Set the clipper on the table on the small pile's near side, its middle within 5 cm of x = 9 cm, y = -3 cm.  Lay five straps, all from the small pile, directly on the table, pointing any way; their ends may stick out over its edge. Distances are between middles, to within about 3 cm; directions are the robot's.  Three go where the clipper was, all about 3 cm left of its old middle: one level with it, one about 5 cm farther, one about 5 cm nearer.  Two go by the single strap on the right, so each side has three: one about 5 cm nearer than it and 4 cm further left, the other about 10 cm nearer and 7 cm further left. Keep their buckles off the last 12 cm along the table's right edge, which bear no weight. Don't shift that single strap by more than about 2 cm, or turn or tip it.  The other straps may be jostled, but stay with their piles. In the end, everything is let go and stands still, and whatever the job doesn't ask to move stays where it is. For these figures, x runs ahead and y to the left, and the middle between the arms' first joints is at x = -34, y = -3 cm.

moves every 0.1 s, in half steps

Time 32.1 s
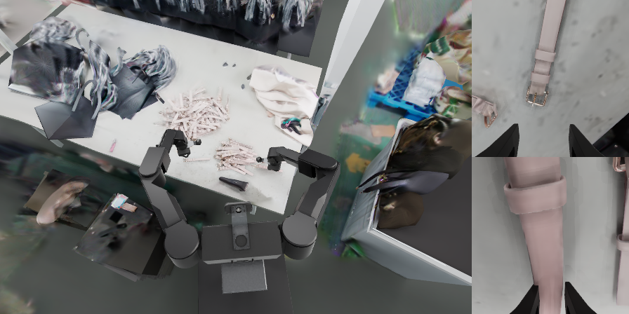C562 R551833405521598495528499596018e592742367 L418815424500600500525500403036e400735361

R496530501
R496524498
R493522493
R492522488497498499515
R492522488497498499515
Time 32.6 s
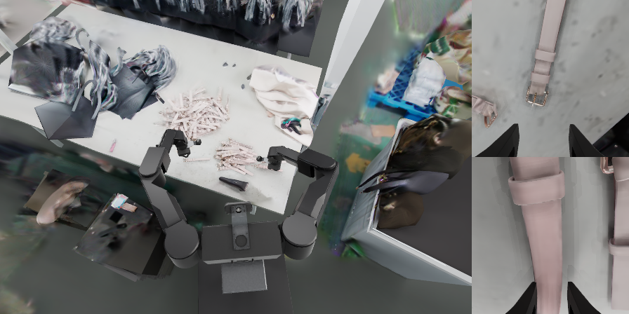C562 R551834407521598496528498596022e591742368 L418815424500600500525500403036e400735361

R494522487494498499511e486506507
R493516490
R496504498
R498498504
R498498504
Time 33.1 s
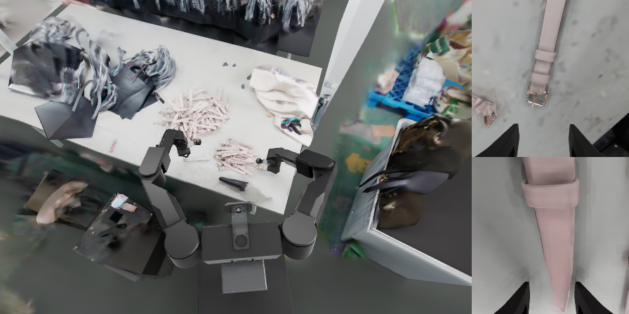C562 R551837405522597494527500596032e589743369 L418815424500600500525500403036e400735361

R498494504
R497488507
R496476512
R498464518
R498430533
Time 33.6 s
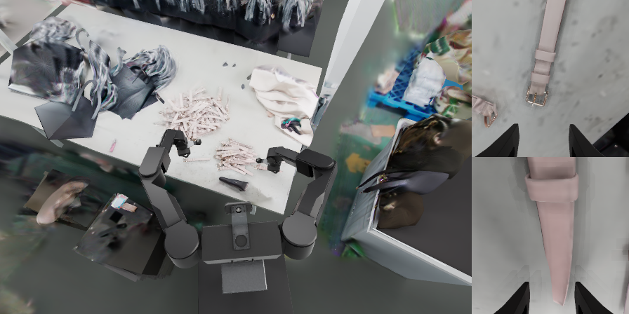C562 R551834405522597491527503596032e590742368 L418815424500600500525500403036e400735361

R501406540507500503500
R505418528514502522500 L513498501503502501500
R508446502517504539500e578464455 L527498504503506501500
R532468490513506542500 L564494505509516499500
R532472500515506540500 L593490512514520500500
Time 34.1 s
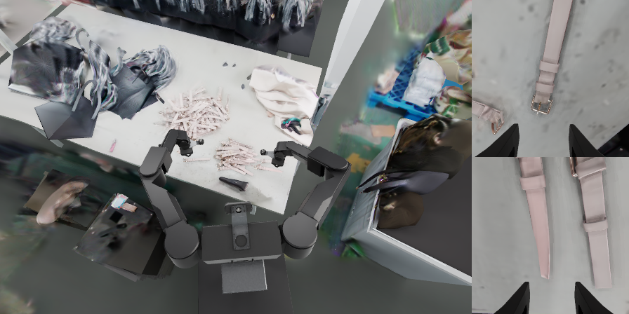C562 R551822408500600499529501596032e600734363 L421815425499600503523503403036e400735361

R522468514518506541500 L630486511518528498500
R523472509515504540500 L649486513521532498500
R529484504512506540500 L654484510521534498500
R532486505512508540500 L650484508521532498500
R538484510514510539500 L645484508521530498500e552522520
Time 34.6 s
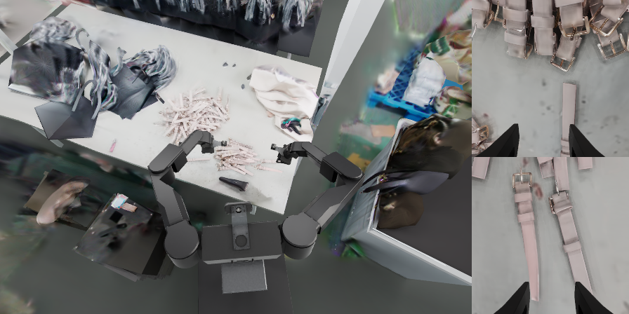C562 R551813413456588515532500595032e612734352 L456811431501597523498523403036e411737366

R541482514514510539500 L641484509521530498500e559524520
R541486511512510533500 L633488505517526493500
R540490509511510527500 L616486504518522498500
R533494502507506517500 L574488503512514499500
R529500497504506509500 L549492498507512500500
